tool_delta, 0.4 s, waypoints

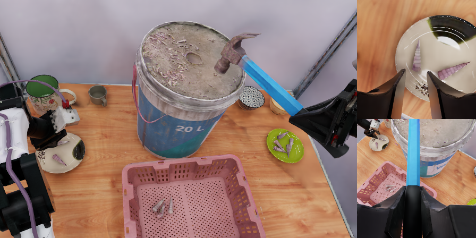R 299 385 308, -67 35 66, 71 6 70, 21. L -271 813 451, 42 83 37, 47 15 -87, 34. Camera 867, 13 81 57, 99 -16 0

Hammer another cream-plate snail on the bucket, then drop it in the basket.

R500500500500500500479 L490501522500499501501
